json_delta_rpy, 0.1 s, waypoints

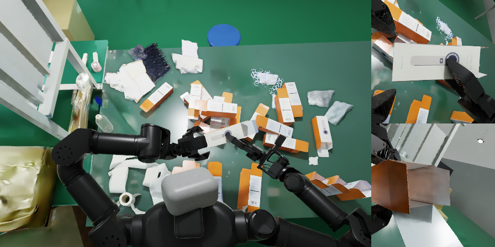R 376 -194 390, 65 76 -4, 35 -35 -87, 59. L 359 -101 361, 36 -66 -66, -93 -23 -28, 92. Camera 21 3 1362, 40 -1 -92, -4 -100 -1

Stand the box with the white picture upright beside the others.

{"right": {"position": {"x": 1.7, "y": -9.5, "z": 8.9}, "rotation": {"roll": 0.3, "pitch": -0.1, "yaw": -0.4}, "grip": 0.20}, "left": {"position": {"x": -1.6, "y": 9.5, "z": 8.0}, "rotation": {"roll": 0.2, "pitch": -0.1, "yaw": -0.3}}}
